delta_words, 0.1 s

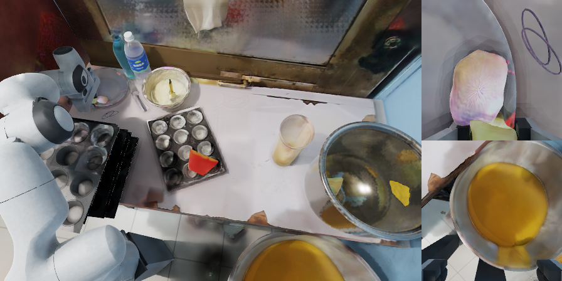R 205 650 -171, 1 100 -1, 63 -2 -78, 78. L -548 943 636, 0 99 -14, -4 -14 -99, 35. Camera 966, 0 91 42, 100 0 0

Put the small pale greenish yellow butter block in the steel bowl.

L up 3 away 1 tipaway 0 close 4
